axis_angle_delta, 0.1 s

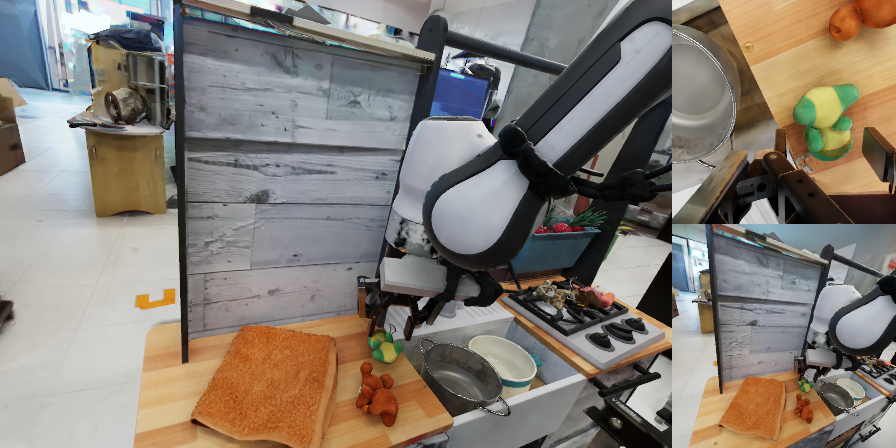R 614 192 157, 4 -1 -100, 33 94 0, 60. Camera 261 481 514, 84 -38 -38, -35 -92 15

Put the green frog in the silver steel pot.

position: -0.4 0.5 -1.6; rotation: 0.32 0.75 -0.59 2.7; gripper: 6.0
